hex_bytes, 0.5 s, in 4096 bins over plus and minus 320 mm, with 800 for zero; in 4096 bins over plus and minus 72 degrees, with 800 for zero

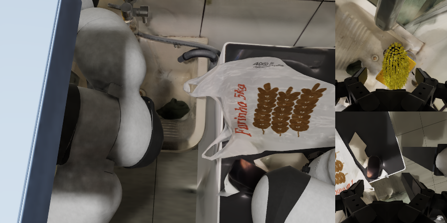R 268 757 83, -1 100 -3, -36 -3 -93, 85. L -254 934 602, -3 100 3, -51 -4 86, 85. Camera 1405, 0 94 33, 100 0 0

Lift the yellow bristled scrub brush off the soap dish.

8008008008008008000017CE83090080180083F00E
